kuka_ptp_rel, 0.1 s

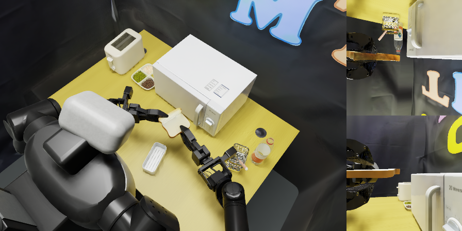R joints -28 -58 54 -100 -131 36 23, 392 -31 251, 26 97 0, 0 0 -100, 39. L joints 16 25 3 -114 119 47 5, 391 60 258, 57 -82 0, 0 -1 100, 9. Camera 16 -332 1194, 37 34 -86, 67 -74 -1

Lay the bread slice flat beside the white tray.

R: PTP_REL {A1 -0.06, A2 0.13, A3 0.04, A4 0.13, A5 0.04, A6 0.01, A7 0.01}
R: GRIP(39.6)
L: GRIP(0.0)
